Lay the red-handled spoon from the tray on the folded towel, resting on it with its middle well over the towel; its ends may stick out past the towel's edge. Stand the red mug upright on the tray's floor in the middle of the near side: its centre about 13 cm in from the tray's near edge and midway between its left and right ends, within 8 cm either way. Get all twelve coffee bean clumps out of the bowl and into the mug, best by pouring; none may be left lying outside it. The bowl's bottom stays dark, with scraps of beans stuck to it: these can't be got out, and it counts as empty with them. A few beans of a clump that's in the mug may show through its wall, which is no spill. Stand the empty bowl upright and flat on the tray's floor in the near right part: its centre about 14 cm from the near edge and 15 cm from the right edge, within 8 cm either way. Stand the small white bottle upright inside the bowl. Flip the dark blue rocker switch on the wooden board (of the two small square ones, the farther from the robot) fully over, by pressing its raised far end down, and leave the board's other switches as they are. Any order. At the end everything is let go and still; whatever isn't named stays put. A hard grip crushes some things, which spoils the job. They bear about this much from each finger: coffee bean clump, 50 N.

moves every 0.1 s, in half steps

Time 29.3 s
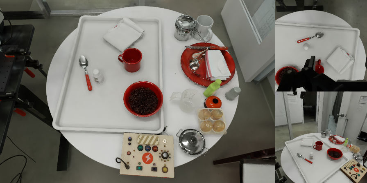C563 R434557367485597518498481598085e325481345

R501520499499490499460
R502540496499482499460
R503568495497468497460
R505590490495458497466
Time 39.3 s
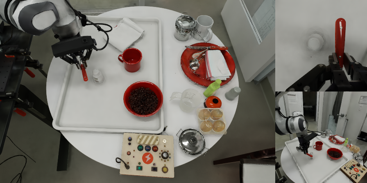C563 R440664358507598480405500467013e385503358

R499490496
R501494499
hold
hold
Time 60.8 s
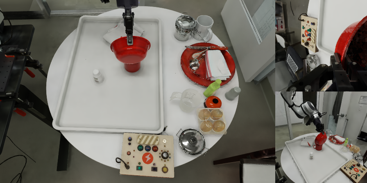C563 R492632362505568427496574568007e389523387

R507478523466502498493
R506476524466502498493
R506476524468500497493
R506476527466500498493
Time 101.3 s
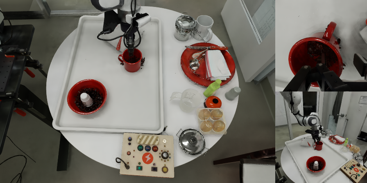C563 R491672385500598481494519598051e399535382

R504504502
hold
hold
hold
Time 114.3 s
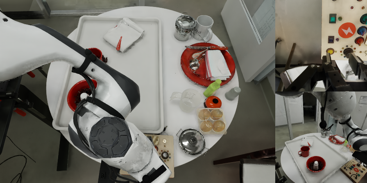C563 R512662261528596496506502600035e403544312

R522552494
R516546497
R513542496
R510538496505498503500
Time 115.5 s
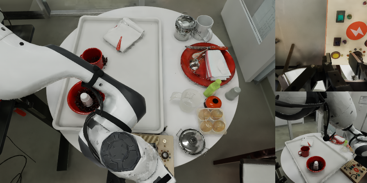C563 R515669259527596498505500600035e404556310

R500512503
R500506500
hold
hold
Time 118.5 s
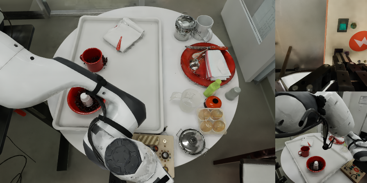C563 R515678259527596500505499600000e405564309

hold
hold
hold
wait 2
R497504500
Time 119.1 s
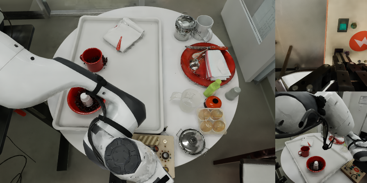C563 R515678259527596499504500600000e405565309

R497486500499500501540
R497468500499500501540
R493428501500500500540
R487388504501502501540
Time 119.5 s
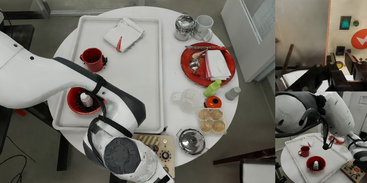C563 R516676258529596498504501600025e404563309

R475348509503500503540
R464324514504500504540
R457360517504500507540
R453408523505500509536
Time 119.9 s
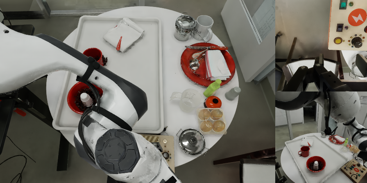C563 R518657256531595496505502600062e403549310

R452454524507500510527
R456480523507500510518
R464486519505500509509
R471480515504500507500
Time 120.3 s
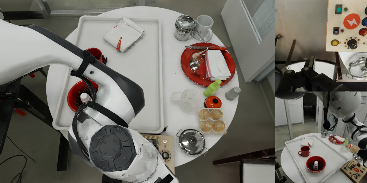C563 R515655257529596497505501600085e402544310

R477476513503500506500
R481478512
R485486508
R491496505
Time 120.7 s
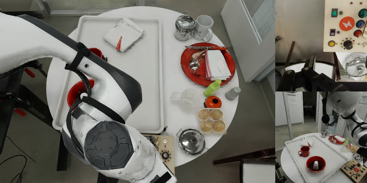C563 R512652259528596499505500600085e401539311

R497504500
R501508499
R506506497
R509504498
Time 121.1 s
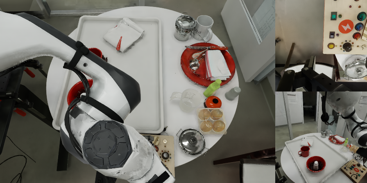C563 R511652259526596499505500600085e401538311

R510504499
R509504498
R509504498
R509504495
R509504495
R509502495
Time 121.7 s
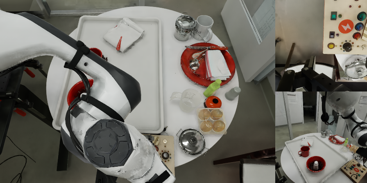C563 R511652259526596498505500600085e401539311

R509502498
R507502499
R504500499
hold
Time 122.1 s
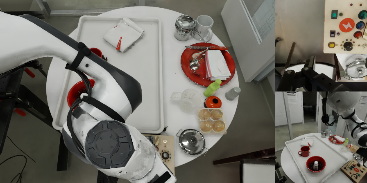C563 R512653259527596498505500600085e402540311

hold
hold
hold
hold
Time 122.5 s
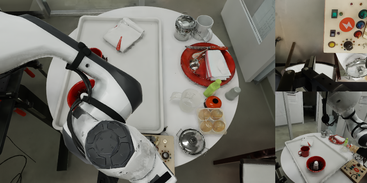C563 R512653259527596498505500600085e402540311

hold
hold
hold
hold
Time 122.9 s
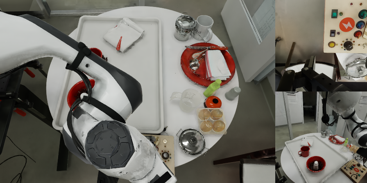C563 R512653259527596498505500600085e402540311

done
